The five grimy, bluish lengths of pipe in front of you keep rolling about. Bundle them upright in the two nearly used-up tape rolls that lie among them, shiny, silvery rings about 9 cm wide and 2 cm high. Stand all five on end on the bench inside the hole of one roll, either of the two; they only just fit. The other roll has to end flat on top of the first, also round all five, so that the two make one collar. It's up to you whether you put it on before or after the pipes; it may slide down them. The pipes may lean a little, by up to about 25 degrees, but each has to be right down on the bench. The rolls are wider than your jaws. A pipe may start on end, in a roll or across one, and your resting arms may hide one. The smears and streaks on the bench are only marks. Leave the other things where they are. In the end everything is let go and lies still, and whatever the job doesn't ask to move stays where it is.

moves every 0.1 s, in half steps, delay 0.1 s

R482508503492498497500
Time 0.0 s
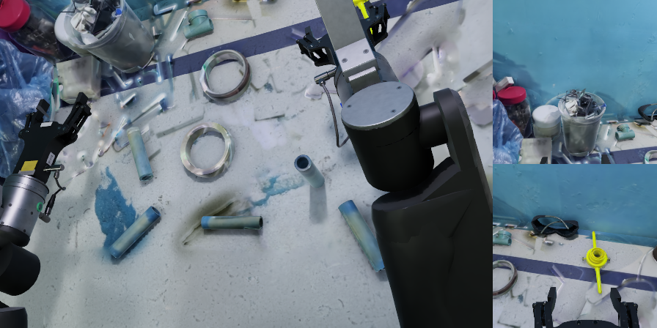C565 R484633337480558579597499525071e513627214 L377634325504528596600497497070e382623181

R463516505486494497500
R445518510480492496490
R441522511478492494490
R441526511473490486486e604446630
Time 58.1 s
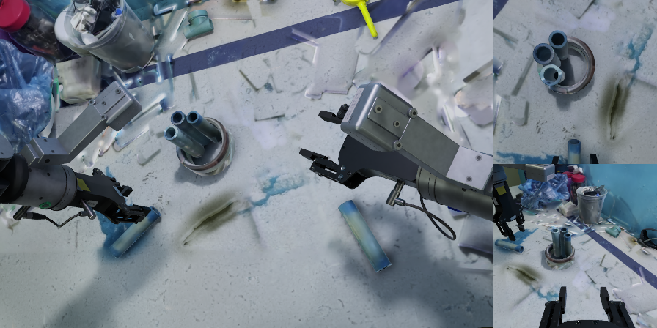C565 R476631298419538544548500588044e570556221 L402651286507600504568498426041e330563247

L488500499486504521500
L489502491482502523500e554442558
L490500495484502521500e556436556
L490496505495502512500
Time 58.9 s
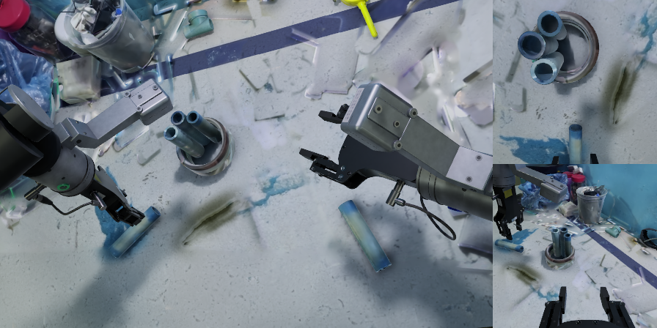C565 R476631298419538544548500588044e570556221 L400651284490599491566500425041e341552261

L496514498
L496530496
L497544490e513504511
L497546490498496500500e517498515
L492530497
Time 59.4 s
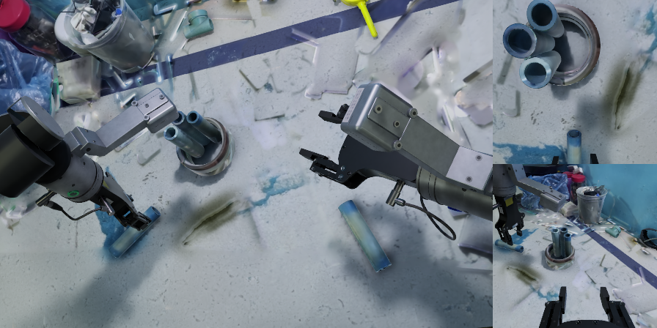C565 R476631298419538544548500588044e570556221 L400657283491599491567499425041e342553262

L496526500
L498528496e517494513
L499528492e519488516
L494518500
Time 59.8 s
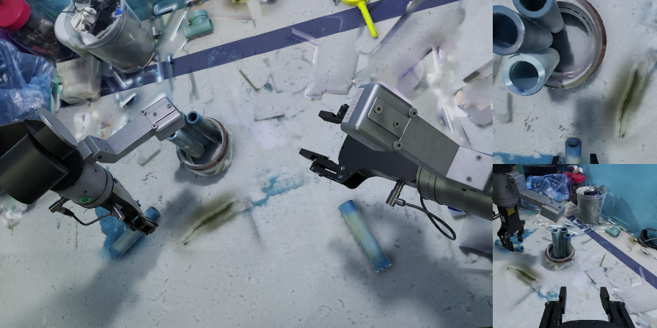C565 R476631298419538544548500588044e570556221 L399663282491599490567499426041e344553263

L496512502
L498514500
L500516498e511498509
L500516496e513496509
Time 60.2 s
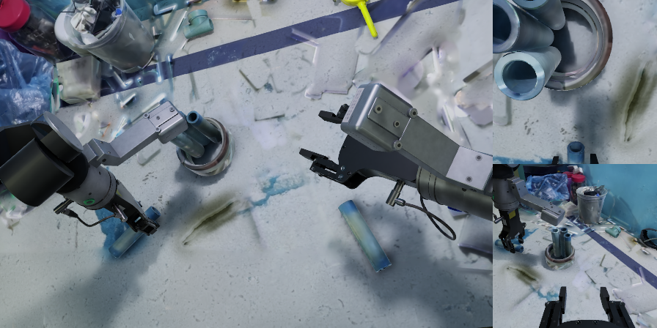C565 R476631298419538544548500588044e570556221 L398666282490599490567499426041e345553264

L496514500
L498508502500500502460
L500504500500500502460
L500502500500500500472
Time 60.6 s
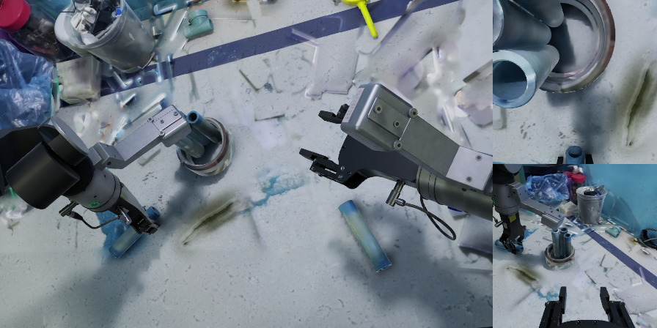C565 R476631298419538544548500588044e570556221 L398668282490599490567500426023e347553266

L498502500500500500479
L500502498500500500479
L500502498500500500479
hold
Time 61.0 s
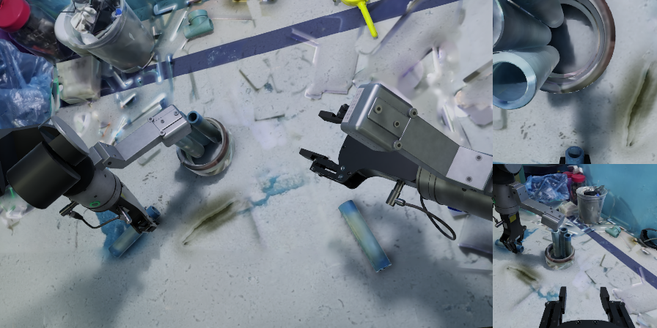C565 R476631298419538544548500588044e570556221 L398668282490599490567500426023e347552266

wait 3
L500486500
L500472500502498498490
L505464508509496493490
L511466513513494487490
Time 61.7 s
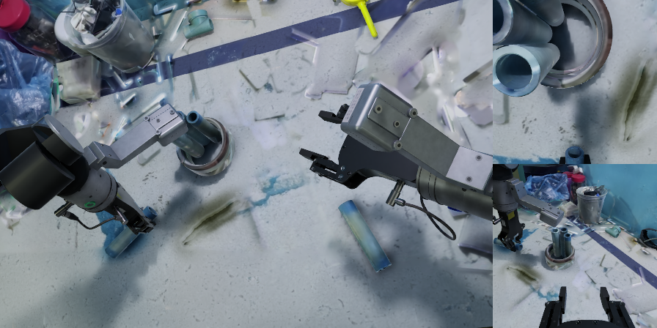C565 R476631298419538544548500588044e570556221 L398665282491599491568500427023e345551264

L517470515520490479490
L519474518524486476490
L519476516524484476490
L519476516526486476490
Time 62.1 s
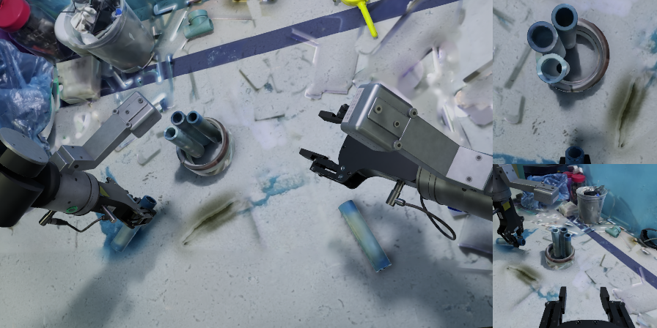C565 R476631298419538544548500588044e570556221 L401660286505600506574500432023e337550257

L521476516526486476490
L521478512526484476490
L519480512528486478490e462534447
L519480508526486478490e466536447
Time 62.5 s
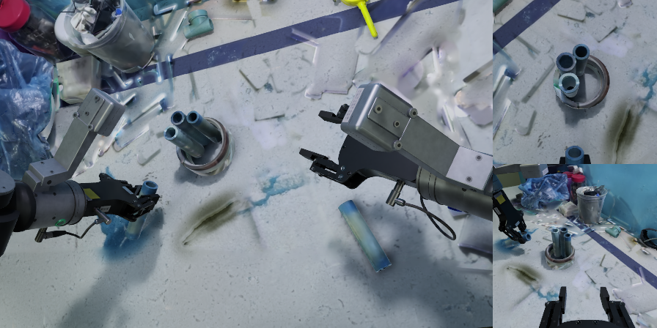C565 R476631298419538544548500588044e570556221 L405655290519594527580501440023e329553247

L521482508526484478490
L519480512528484480490
L519482508528486480490
L519484508527486482490
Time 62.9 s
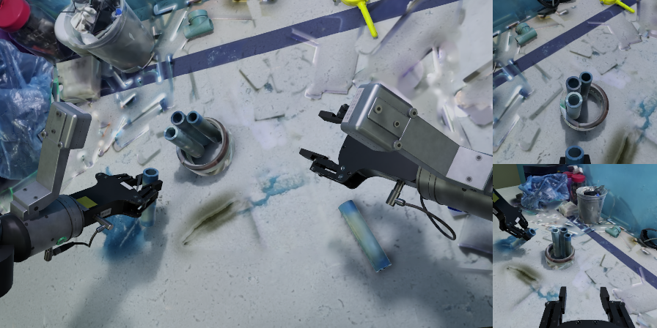C565 R476631298419538544548500588044e570556221 L410650295529580552587501450023e324560239

L518486503527486484490
L520484504529486484490e501544490
L522486498527486484490e504552494
L522486496527486482490
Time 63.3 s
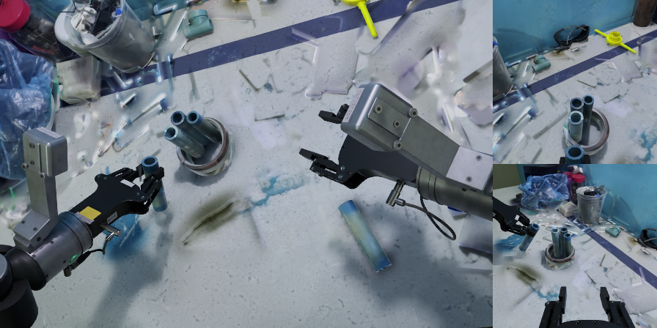C565 R476631298419538544548500588044e570556221 L412646298530565570591501459023e324566237

L521486490529488484490
L517490487529486488490
L519492483529486488490
L521490484529488488490e529578494
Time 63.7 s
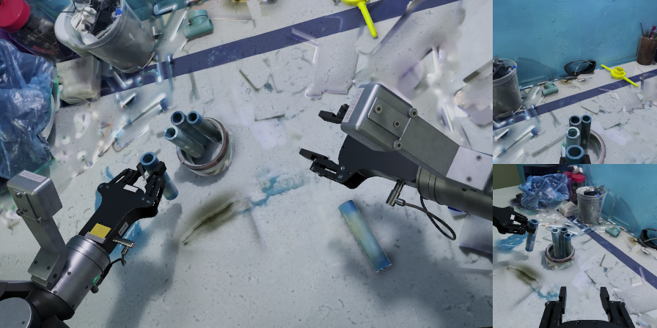C565 R476631298419538544548500588044e570556221 L416640297528543586595500469023e328577239

L519492483529488490490e528584478
L515490487531484490490
L517494493527486492490
L518496501525490494490e528576444
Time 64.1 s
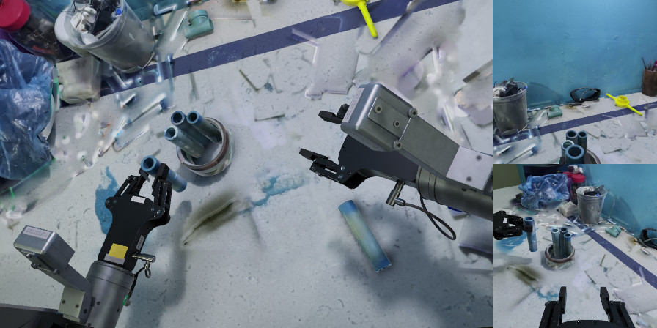C565 R476631298419538544548500588044e570556221 L420636295521517596598500479023e335593236

L511502517518490495490
L508512525512490497490
L506502521508496499490e516530477
L505504518e506522468
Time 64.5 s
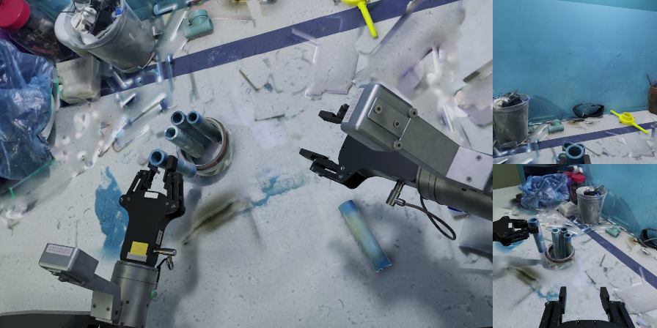C565 R476631298419538544548500588044e570556221 L422636298516507598599500484023e339602231

L498508520
L498506522502498500490
L503502518e508516477
L503500518e507520466
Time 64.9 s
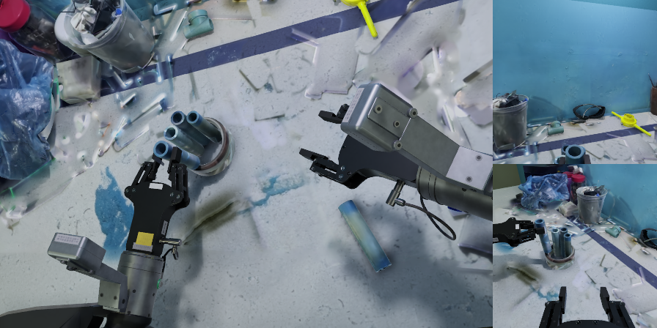C565 R476631298419538544548500588044e570556221 L423637303517506598599500483023e340605227

L497506516
L497506516
L501502514
L501498508e508512481
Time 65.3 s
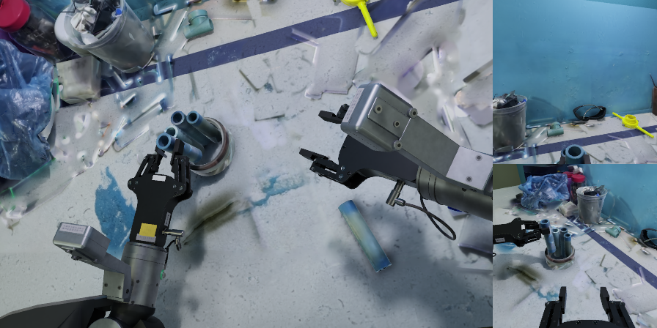C565 R476631298419538544548500588044e570556221 L423639305516506599599500484023e341607224

L502496506e506512478
L496502500
hold
hold
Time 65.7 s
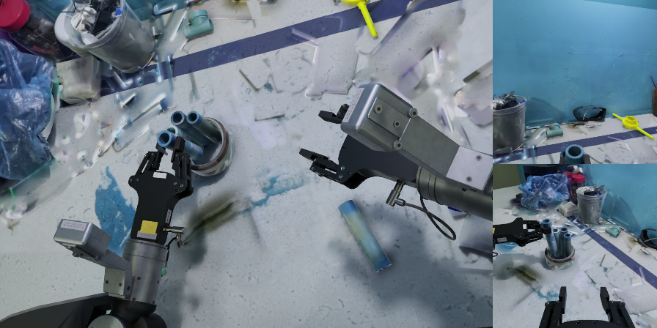C565 R476631298419538544548500588044e570556221 L423638305516506599599499484023e342609221

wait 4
L500504500
L500508500502498500490
L500514500e510514479
L500516500e510516473
L498516500
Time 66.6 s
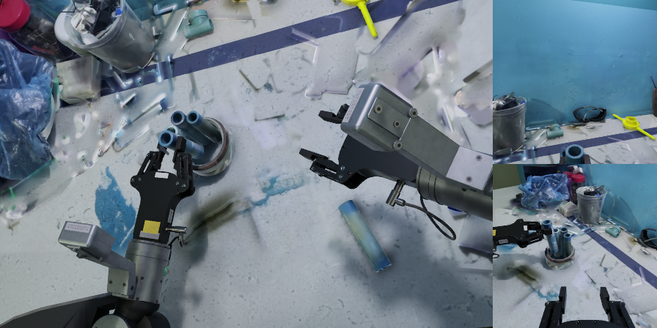C565 R476631298419538544548500588044e570556221 L423640306515504599599500485023e343610220

L498514500
L500512500
L500512500e508510481
L502514500e508512477
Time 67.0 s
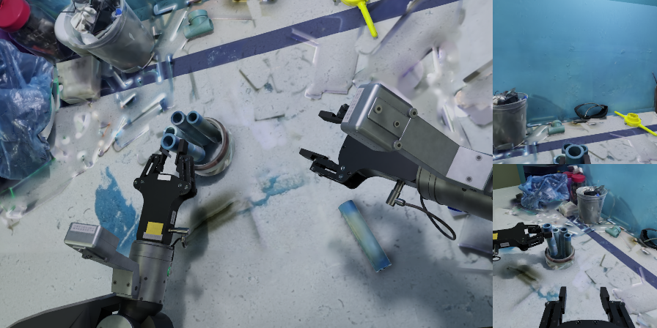C565 R476631298419538544548500588044e570556221 L423642306515505599599500485023e344611218

L498518498
L500514500
L500512500
L500514500
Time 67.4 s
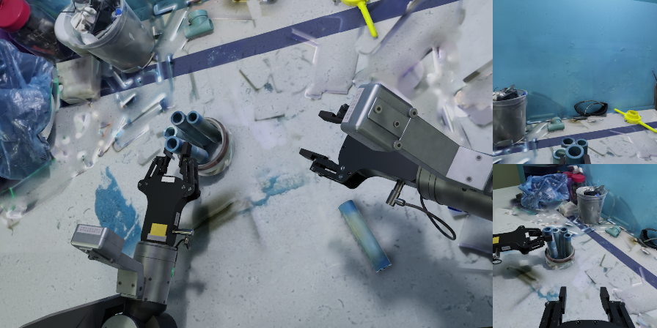C565 R476631298419538544548500588044e570556221 L423645306515505599599500485023e345613215

L500514500e507508485
L500514500e508508481
L496516500
L498514500
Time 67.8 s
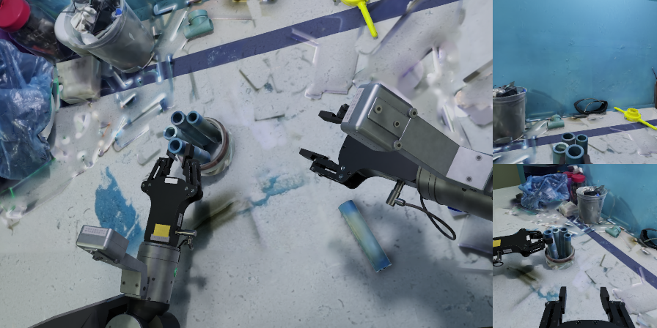C565 R476631298419538544548500588044e570556221 L422647306515505599599500485023e346614213

L500512500
L500512500
L502508500
L502506498
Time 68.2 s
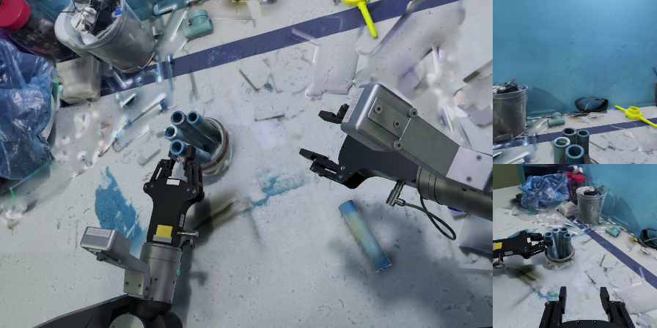C565 R476631298419538544548500588044e570556221 L422649306515504599599500485023e347614213

L500506498
L500506498
L500504498
L500504498
L500504498
L500504498
L500500500
hold
L500498500
L500496502
hold
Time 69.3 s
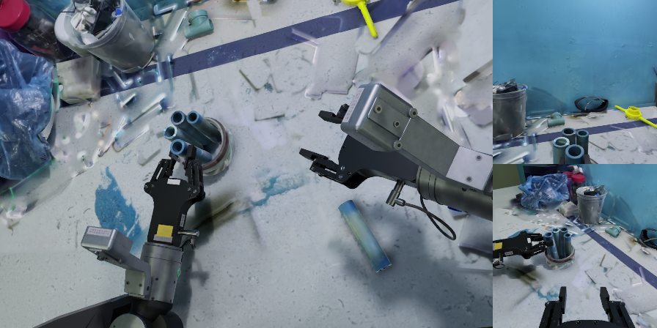C565 R476631298419538544548500588044e570556221 L422649306515505599599500485023e347615213

hold
L498496502502500500514
L498496502502500500507
L498496502502500500505
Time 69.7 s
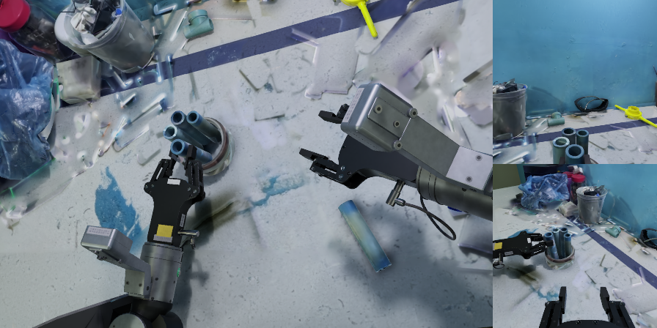C565 R476631298419538544548500588044e570556221 L422649306515505599599500485030e347614213

L500496500
hold
hold
hold
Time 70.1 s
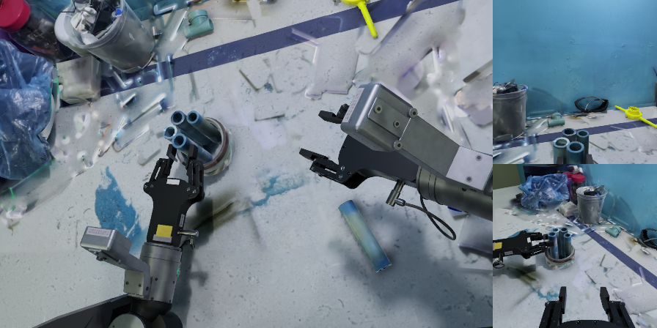C565 R476631298419538544548500588044e570556222 L422649306515504599599500485029e346614212

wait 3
R500502496498490496500 L499492486
R500506494497482492500 L496486472
R506506498497478488500 L491482461496506500500
R506508498497474488500 L483482459494508500500
R506510498497470486500 L463478465492514501500e438444469
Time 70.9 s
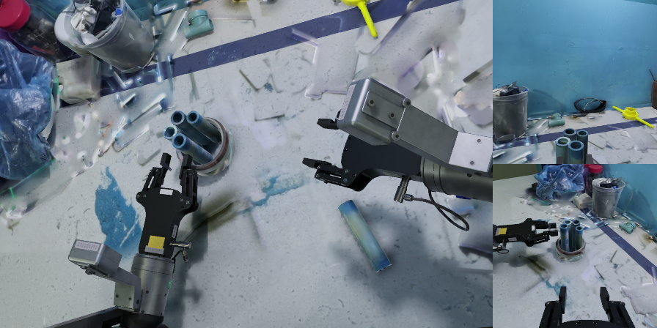C565 R476632296416544531535501593044e570556223 L421646301517505598599500483029e342611210

R506512498497468484500 L450478470490522501500e422420470
R506508498499468482500 L431474481488526503505
R506508498499468482500 L429472484487528507505
R502504502501480490500 L450474494496518506500
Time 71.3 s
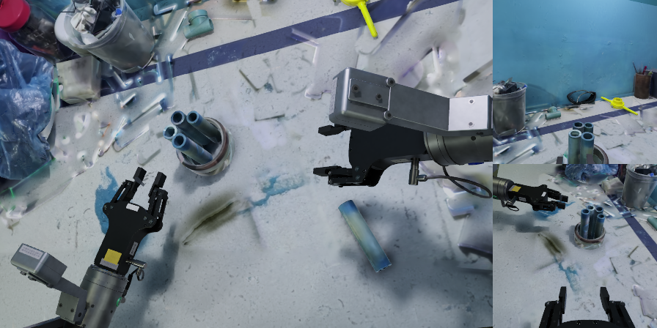C565 R477635294417555510513501599044e569558229 L411643295533514593594498467032e328595205

R502506502501480490500 L450476494496518506500
R504510494501474486500 L445476490490526505500
R502504502503480490500 L446478496493518508500
R502506500501480490500 L448476496495518508506
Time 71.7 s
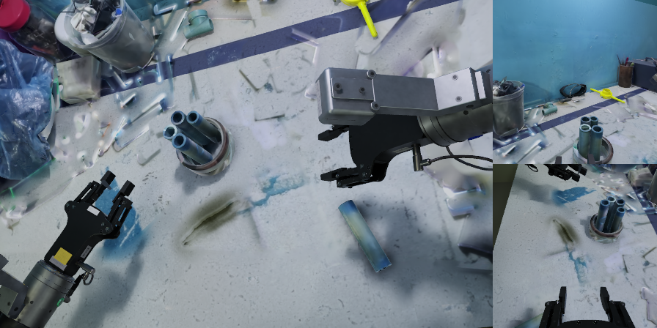C565 R477637293421561497496500600044e568559235 L401639292546521586588499453033e319575203

R506510494501474486500 L445476488490526505506
R502506500503480488500 L446478498495516508500
R502506500505480488500 L444478498497516510500
R504508494503472486500 L443478490491526507500
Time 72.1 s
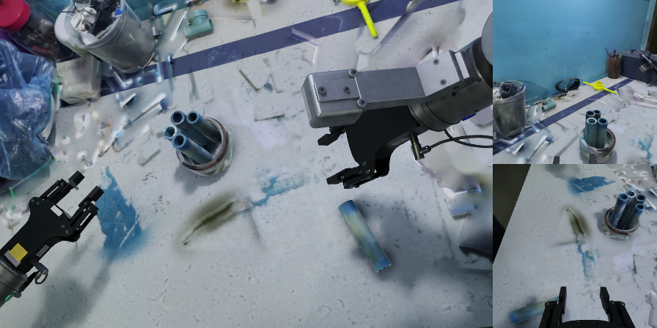C565 R478639291428568486481500598044e566559241 L392635290557527577581499441039e317559200

R502504500503480490500 L442482499495518510500
R502506502505480490500 L444480498495518510505
R506510494505472486500 L443480490491526509505
R500504498505478490500 L444482500497516510500
